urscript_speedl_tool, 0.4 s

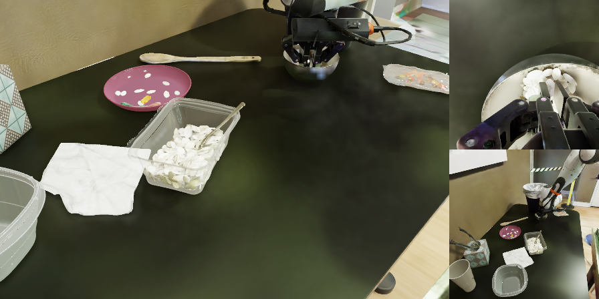R 184 409 799, 2 97 23, -100 2 3, 13. Camera 435, -1 62 78, 100 1 0

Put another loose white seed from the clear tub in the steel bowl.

speedl(in_tool([-0.001, 0.002, -0.001, 0.00, -0.01, 0.00]), a=5)
rq_move(255)
